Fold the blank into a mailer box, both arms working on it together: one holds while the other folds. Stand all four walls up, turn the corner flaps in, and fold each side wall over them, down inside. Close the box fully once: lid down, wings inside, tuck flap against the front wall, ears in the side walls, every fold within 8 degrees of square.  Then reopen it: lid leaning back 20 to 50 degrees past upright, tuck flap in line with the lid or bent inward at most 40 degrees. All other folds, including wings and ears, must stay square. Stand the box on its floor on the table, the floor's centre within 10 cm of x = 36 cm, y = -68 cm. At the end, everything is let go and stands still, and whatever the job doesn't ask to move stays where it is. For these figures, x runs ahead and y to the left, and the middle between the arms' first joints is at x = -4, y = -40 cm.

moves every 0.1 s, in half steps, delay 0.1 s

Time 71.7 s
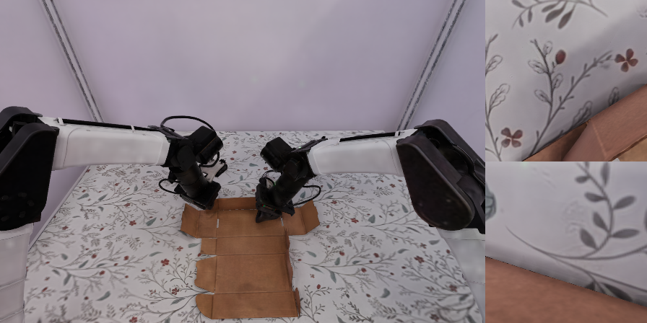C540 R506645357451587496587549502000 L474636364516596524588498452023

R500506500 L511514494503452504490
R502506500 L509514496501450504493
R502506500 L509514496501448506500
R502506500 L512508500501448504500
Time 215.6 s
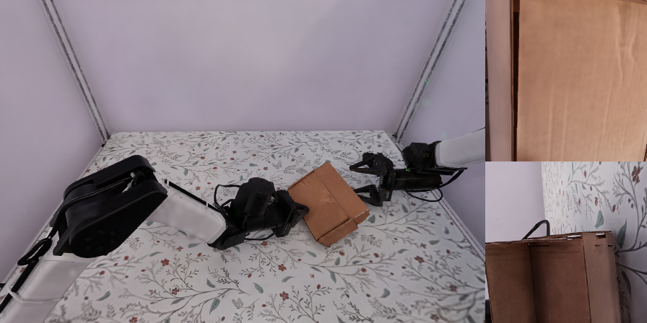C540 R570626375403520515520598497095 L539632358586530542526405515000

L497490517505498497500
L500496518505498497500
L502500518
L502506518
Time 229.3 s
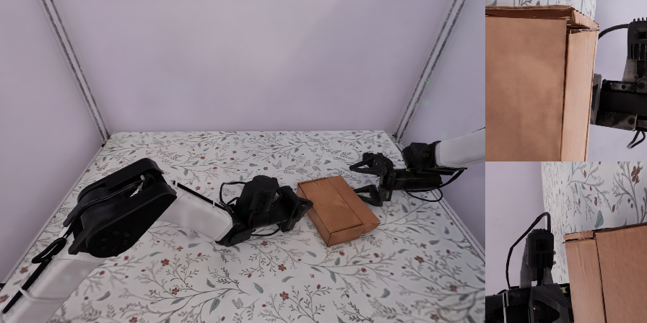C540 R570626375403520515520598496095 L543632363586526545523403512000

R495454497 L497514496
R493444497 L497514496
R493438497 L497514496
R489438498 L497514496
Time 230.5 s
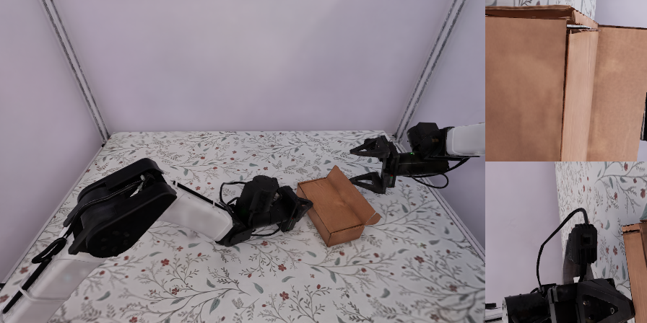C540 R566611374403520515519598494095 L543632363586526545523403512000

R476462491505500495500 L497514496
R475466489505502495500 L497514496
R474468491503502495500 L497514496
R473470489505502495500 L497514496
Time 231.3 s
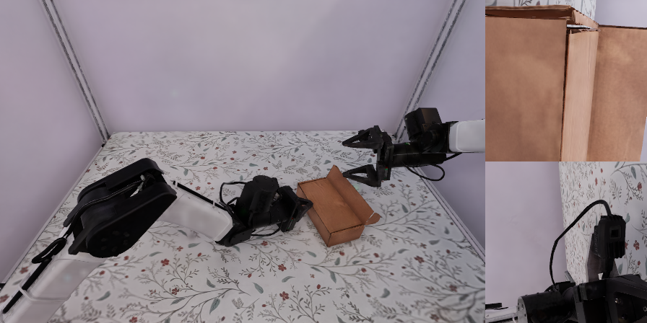C540 R559603371404523515522597494095 L543632363586526545523403512000

R497496496 L497514496
R497494496 L497514496
R497494496 L497514496
R497494496 L497514496
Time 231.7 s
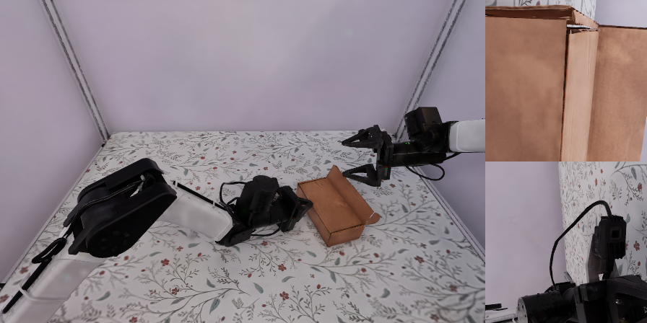C540 R559603371404523515523597494095 L543632363586526545523403512000

R497494496 L497514496
R497496496 L497514496
L497514496
L497514496
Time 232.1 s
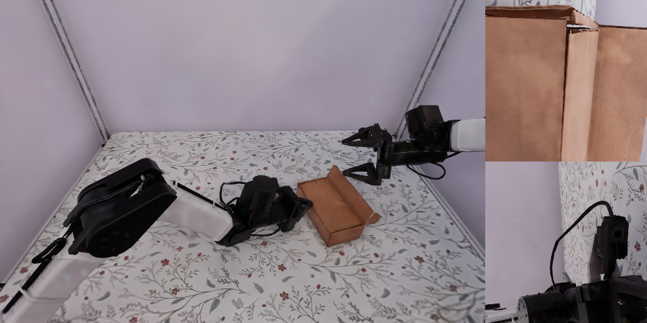C540 R559602371404524515523597495095 L543632363586526545523403512000

L497514496
L497514496
L497514496
R508514498503500485460 L497514496
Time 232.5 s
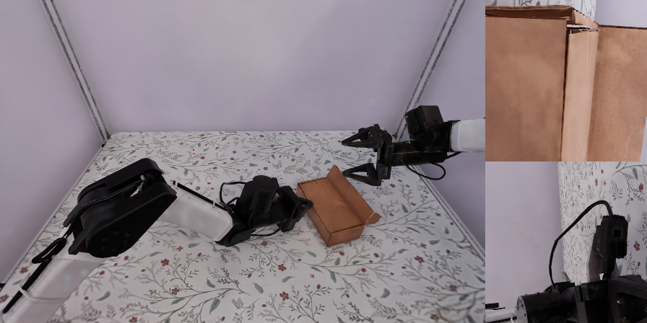C540 R559602371404524515524597496095 L543632363586526545523403512000

R516526497508498468460 L497514496
R523530501511496455465 L497514496
R526528507514496450490 L497514496
R526532509512496449494 L497514496
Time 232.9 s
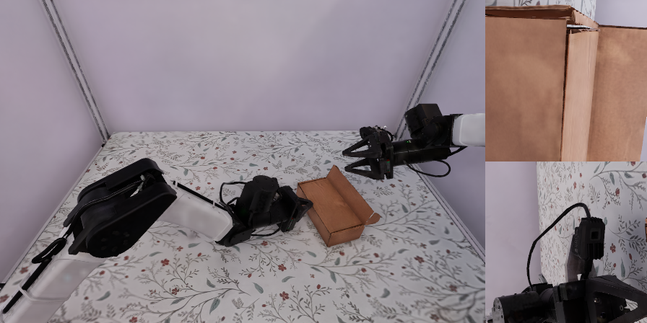C540 R560603371408535516536593502049 L543632363586526545523403512000

R526542505508496449500 L497514496
R522540508508496449500 L497514496
R523536512510496451500 L497514496
R523536512510498451500 L497514496
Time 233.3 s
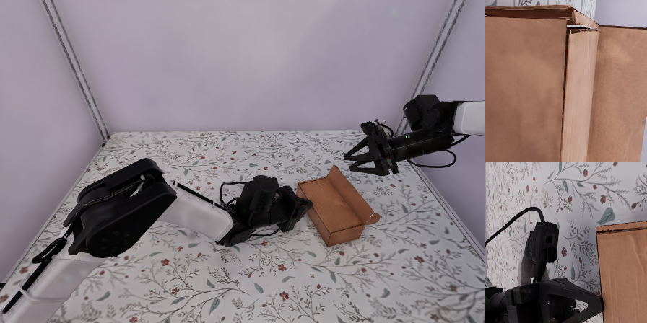C540 R563607372418554518557582510046 L543632363586526545523403512000

R523536514510498451500 L497514496
R521532514512500451500 L497514496
R520526516514500450500 L497514496
R520522516516500450500 L497514496
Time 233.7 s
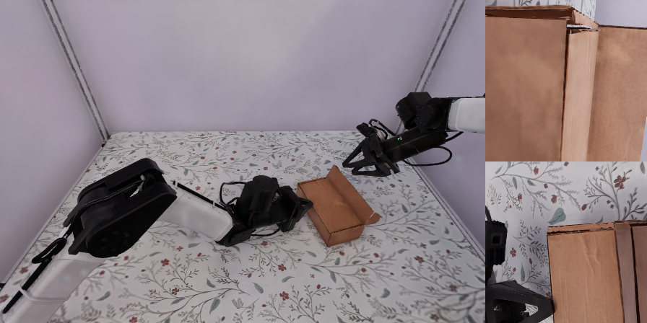C540 R565614373434572520575564516046 L543632363586526545523403512000

R522516518519500451500 L497514496
R522510520519500453500 L497514496
R523508522519500455500 L497514496
R520506520517502464500 L497514496
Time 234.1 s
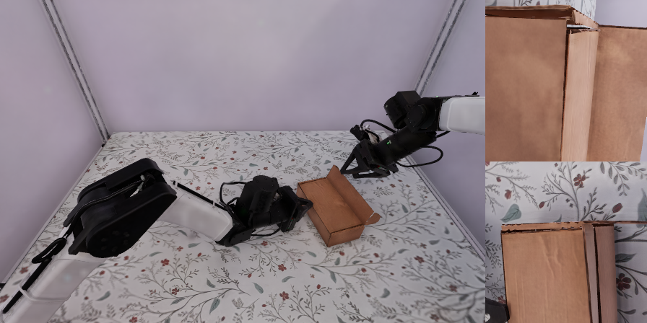C540 R566617373450584523586545522046 L543632363586526545523403512000

R514504518516500468500 L497514496
R509502514515500472500 L497514496
R504504511512500477500 L497514496
R504502509509500484500 L497514496
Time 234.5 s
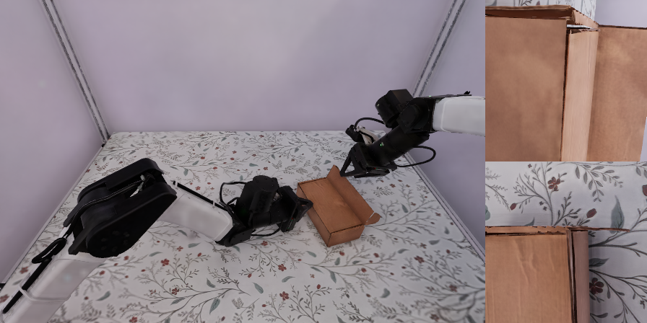C540 R566618374461588526591532526046 L543632363586526545523403512000

R508502509506502489500 L497514496
R512500508505504493500 L497514496
R510498508503504495500 L497514496
R507498507 L497514496
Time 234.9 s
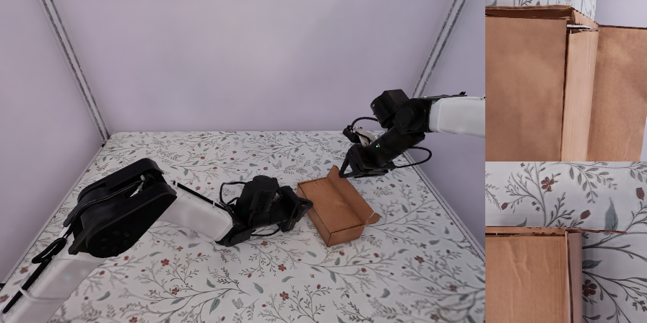C540 R567619374465589527592528527046 L543632363586526545523403512000

R506496507 L497514496
R504496507 L497514496
R503496505 L497514496
R501496506 L497514496
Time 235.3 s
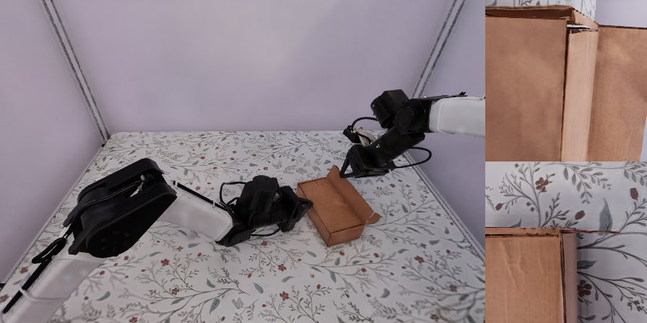C540 R567619374466590528593527527046 L543632363586526545523403512000

R501496504 L497514496
R500496502 L497514496
R500496502 L497514496
R500496502 L497514496
L497514496
L497514496
L497514496
R492510512502502502479 L497514496
R487520517504502501479 L497514496
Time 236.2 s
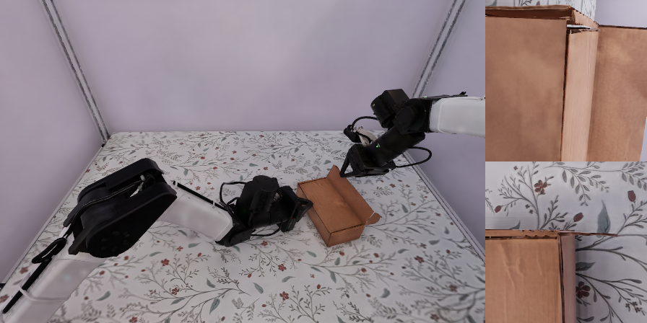C540 R567619375466589529593527527039 L543632363586526545523403512000

R488522519504502501487 L497514496
R486534513 L497514496
R487546505 L497514496
R488554500494498499500 L497514496
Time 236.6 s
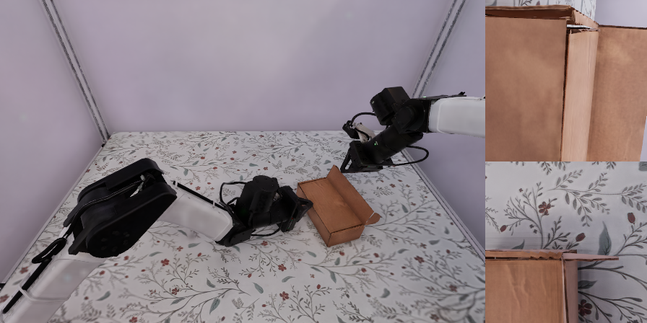C540 R566618378465587534593527527026 L543632363586526545523403512000

R489560498489498498500 L497514496
R491560496489498498500 L497514496
R491562494487498497491 L497514496
R490560492487498497491 L497514496
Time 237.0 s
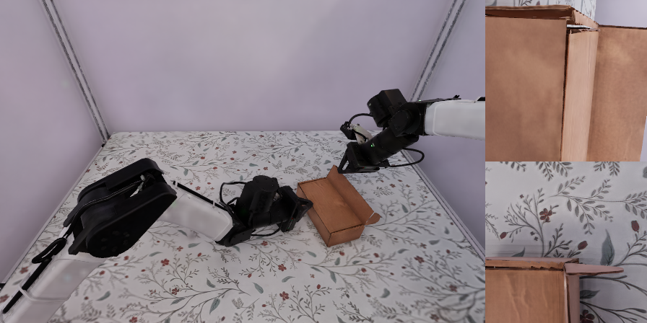C540 R565620379465587535592527528025 L543632363586526545523403512000

R492560491487498497494 L497514496
R494558491487500497500 L497514496
R498552490489500496500 L497514496
R498548488489500498483 L497514496
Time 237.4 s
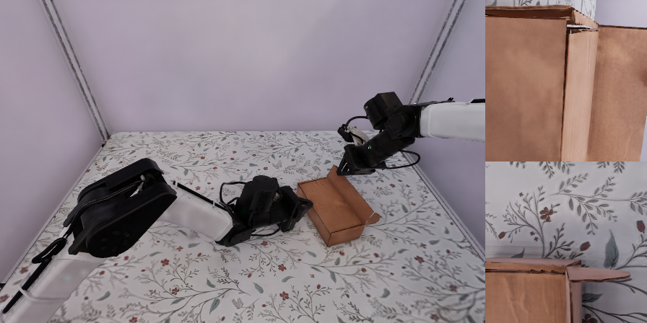C540 R564621379465587534592527528018 L543632363586526545523403512000

R498548488489498498483 L497514496
R498546488487498498493 L497514496
R498546488487498498500 L497514496
R498542488489498498500 L497514496
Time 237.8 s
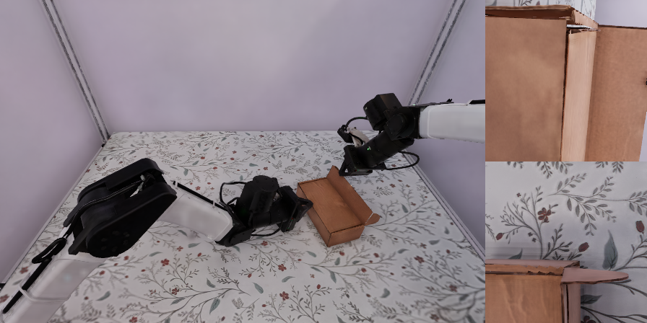C540 R564622379465587534592527527001 L543632363586526545523403512000

R498540488489498498500 L497514496
R498538488489498498500 L497512496
R498538488489498498500 L497512496
R498538488489498498500 L497512496
R498538488489498498500 L497512496
R498538488489498498500 L497512496
R498538488489498498500 L497512496
R498538488489498498500 L497512496
R498538488489498498500 L497512496
R504514489488498492500 L497512496
R510490488489500486500 L497512496
R507488493491500487500 L497512496
R503486495494498491500 L497512496
R504488497497498495540 L497512496
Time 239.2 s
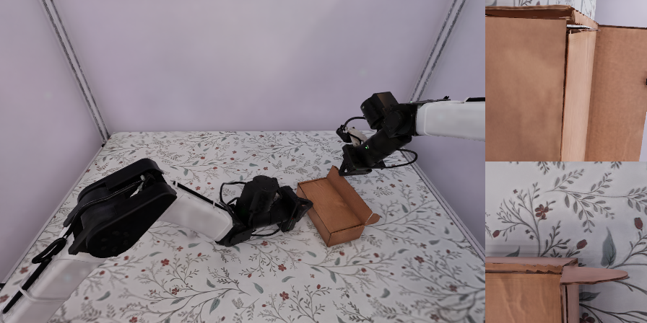C540 R564622379468589532593524527001 L543632363585526545523403512000

R505492497497500496540 L497512496
R505492497497500496530 L497512496
R504490501 L497512496
R504488501 L497512496
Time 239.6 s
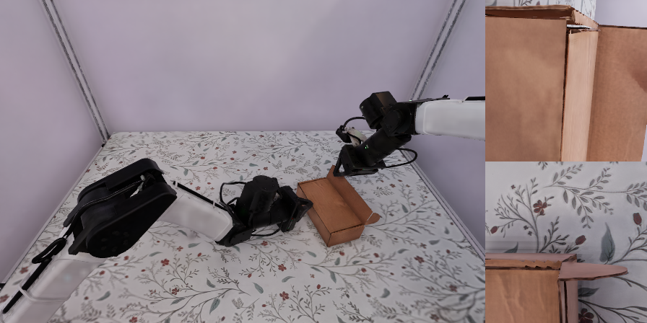C540 R564622378468590531593524526040 L543632363585526545523403512000

R504488501 L497512496
R503488504 L497512496
R503492504 L497512496
R501494504 L497512496
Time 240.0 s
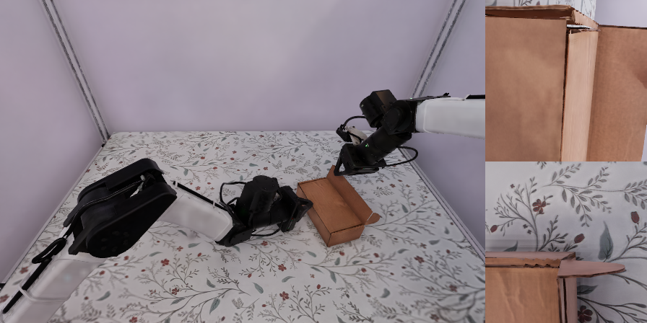C540 R565621379469590530594523526040 L543632363585526545523403512000

R500504502 L497512496
R498512502502498500500 L497512496
R498520498 L497512496
R496524499 L497512496
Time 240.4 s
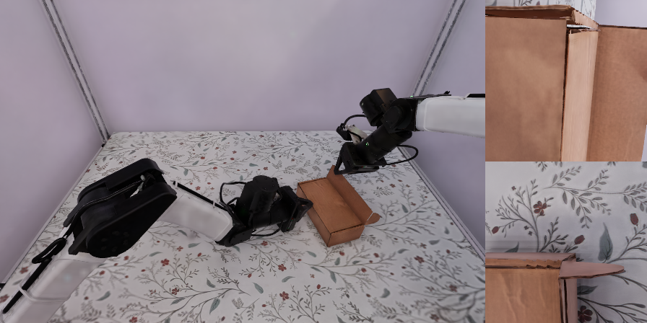C540 R565621379469590530594523526040 L543632363585526545523403512000

R495530497 L497512496
R493532495 L497512496
R495528497 L497512496
R495528495 L497512496
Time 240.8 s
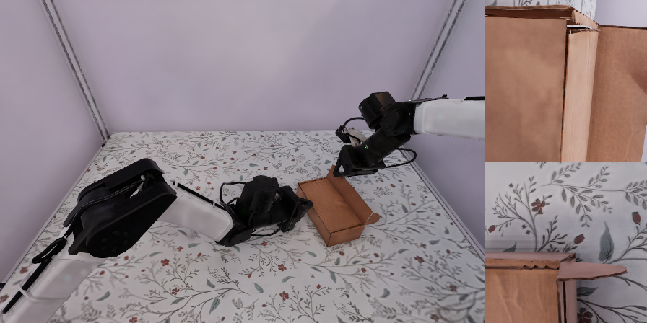C540 R564623378469590530594523526040 L543632363585526545523403512000

R495528495 L497512496
R496528493 L497512496
R495522495 L497512496
R495516497 L497512496
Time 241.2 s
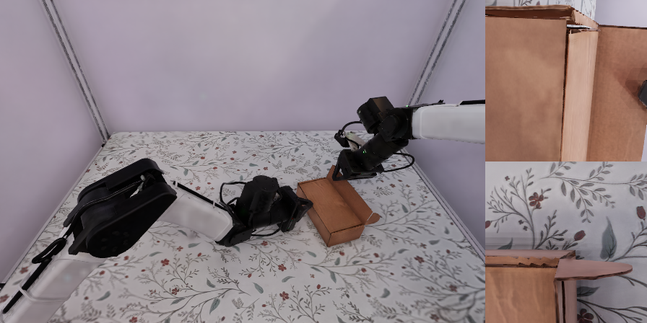C540 R564625378469590530594523527040 L543632363585526545523403512000

R496510499 L497512496
R498510498 L497512496
R497510496 L497512496
R497512496 L497512496
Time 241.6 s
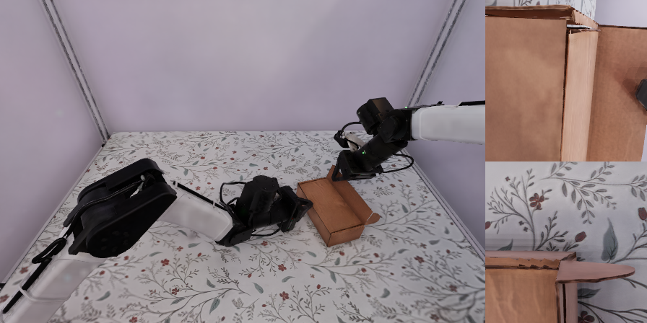C540 R564626378469590530594523527040 L543632363585526545523403512000

R497508496 L497512496
L497512496
L497512496
L497512496
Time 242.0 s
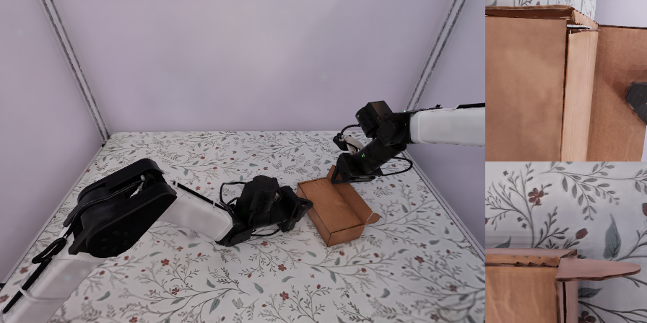C540 R564627377469590530593523527040 L543632363585526545523403512000

L497512496
L497512496
L497512496
R502500498498500500461 L497512496
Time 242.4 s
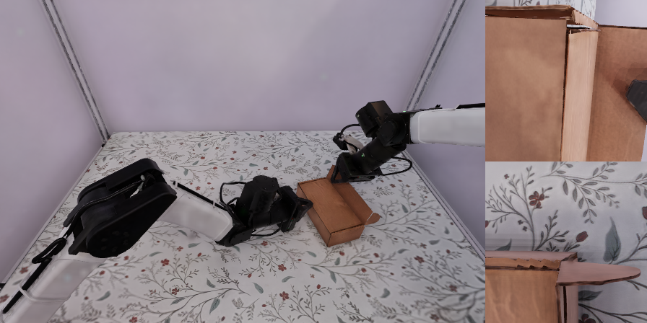C540 R563627377469590531593523527040 L543632363585526545523403512000

R502500498498500500461 L497512496
R502496498498500498478 L497512496
R501494496 L497512496
R503488495 L497512496
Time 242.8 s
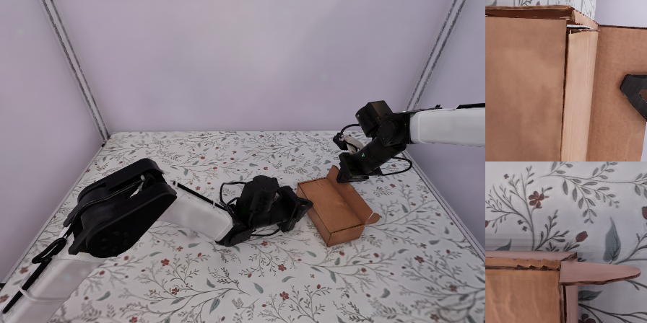C540 R563627377469590531593523527001 L543632363585526545523403512000

R501484496 L497512496
R501478494 L497512496
R499472494 L497512496
R498464492496500501500 L497512496
R496458493 L497512496
R496456491 L497512496
R494454491 L497512496
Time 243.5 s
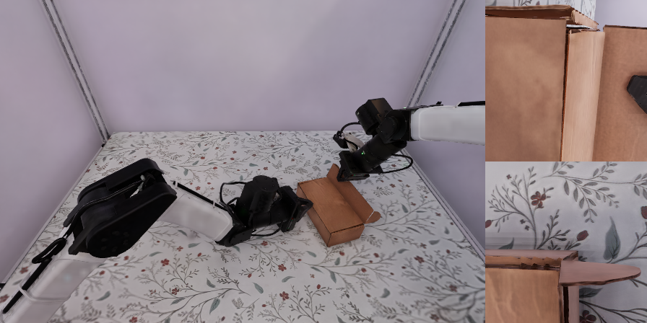C540 R563625377469590530594523527001 L543632363585526545523403512000

R493450493 L497512496
R489446494502502502500 L497512496
R489450494 L497512496
R491458496 L497512496
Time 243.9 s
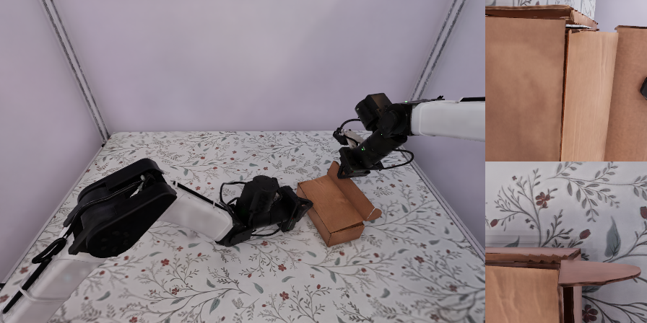C540 R563623377471591530594521527001 L543632363586526545523403512000

R491462496 L497512496
R491462496 L497514496
R491462496 L497512496
R491462496 L497512496
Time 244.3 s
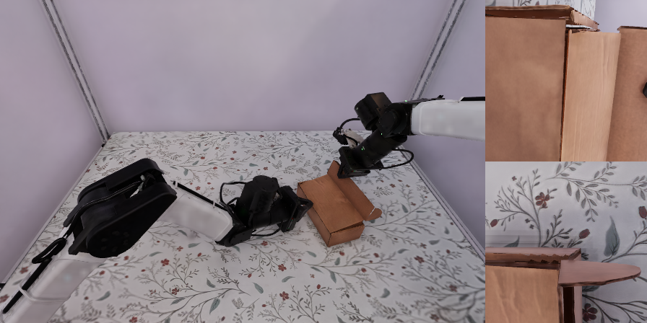C540 R563622377471591530594521527001 L543632363586526545523403512000

R491466496 L497512496
R493476497 L497514496
R494488501 L497514496
R496496503 L497514496
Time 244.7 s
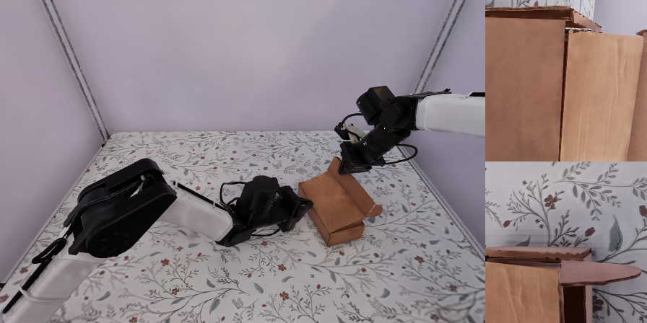C540 R562618376471591531594522525001 L543631363586525545522403512000

R496500503 L496514499
R496500503 L495514497
L497514496
R496500503 L496514499
R496500503 L498514498
L495514497
L497514496
L496514499
L496514499
L496514499
L497514496
L496514499
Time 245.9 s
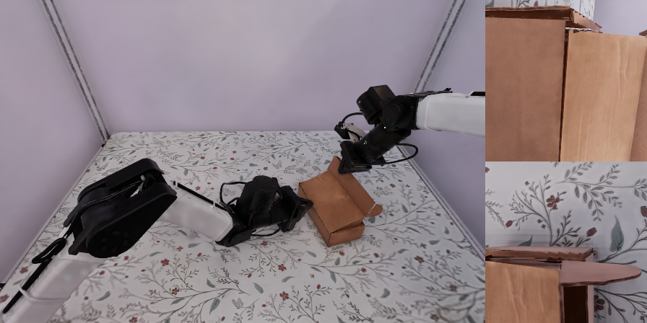C540 R562618376470590531594522526001 L543631363586525545522403512000

L496514499
L496514499
L496514499
L496514499
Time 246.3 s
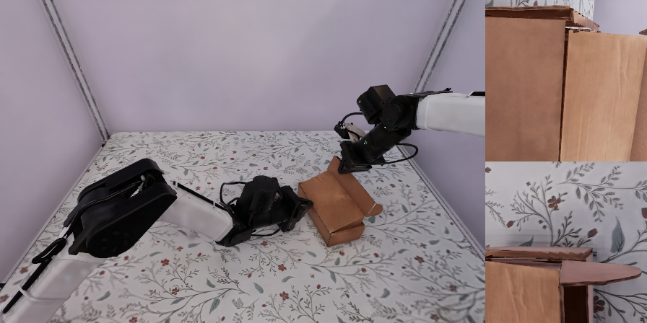C540 R562618377470590531594522526001 L543631363586525545522403512000

R498496498498500500500 L496514499
R497488495 L496514499
R493482493 L496514499
R492480491 L496514499
R488478492 L496514499
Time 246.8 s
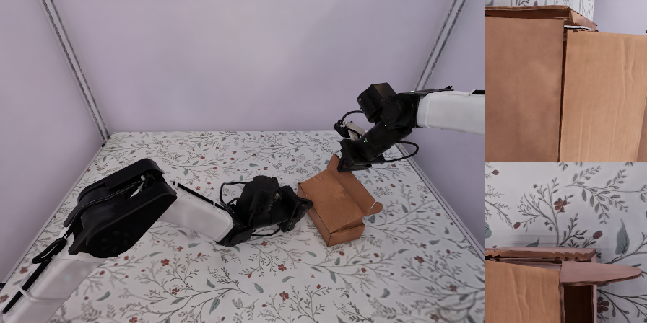C540 R561616377468590530593524527001 L543631363586525545522403512000

R488476490497504496500 L496514499
R485476489497504495500 L496514499
R485478489497506495500 L496514499
R485480489497506495500 L495516497
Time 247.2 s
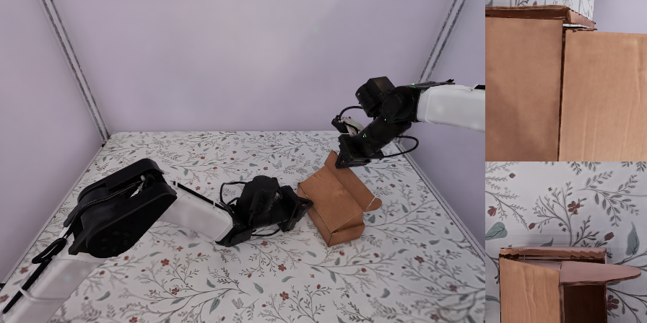C540 R558612376467590530593524529001 L543631363586525545522403512000

R487484488497508495500 L495516497
R487486488497508495500 L495514497
R487488488497508495500 L495514497
R485488489498508492500 L495516497
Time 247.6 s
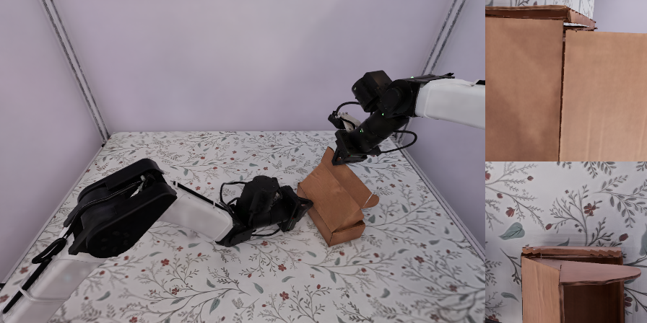C540 R556609376466589530592525529001 L543631363585525545522403512000

R485490489498508492500 L495516497497500505500
R487492486496510493500 L500478500
R496494489494514491500 L507424505507500486500
R502496489494516491500 L507424505507500486500
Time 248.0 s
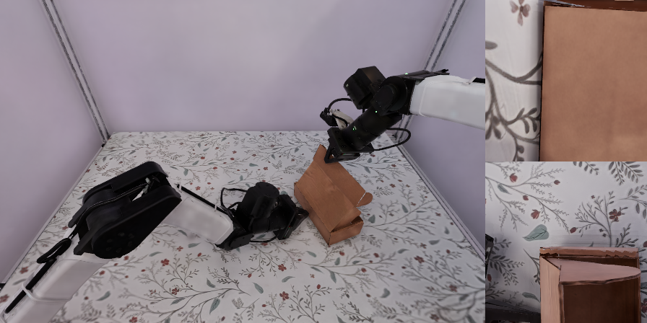C540 R549606374464588530591526533001 L541640361583535544530406517000

R502498489494516491500 L507422505507500486500
R502504489494518489500 L509422504507500486500
R502504489494518489500 L509422506509500486500
R502504491495518487500 L509420506509500484500
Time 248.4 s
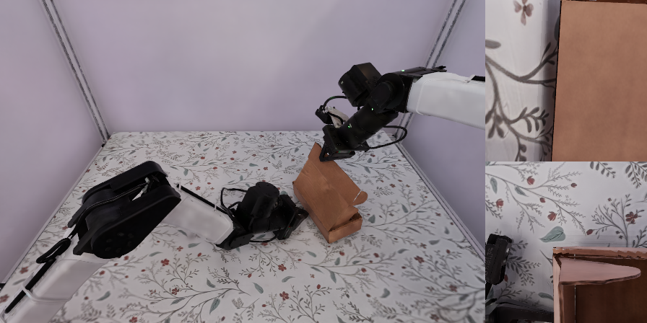C540 R545604373462588530590527534001 L541641361583536544531407518000

R505506493495518487500 L509418506509502484500
R513510495495518487500 L505420505509502484500
R522514499495518485500 L501422504511502483500
R529518502495518485500 L501428504510500482500
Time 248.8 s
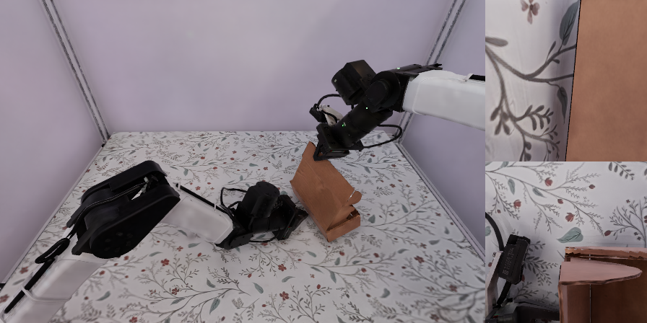C540 R542602372462587530590528534001 L540641361582538543533407519000

R529516502495518485500 L506432507512500479500
R529518502495518485500 L508432511512500479500
R529518502495518485500 L510438510512500479500
R527518503495514487500 L510444510512500481500
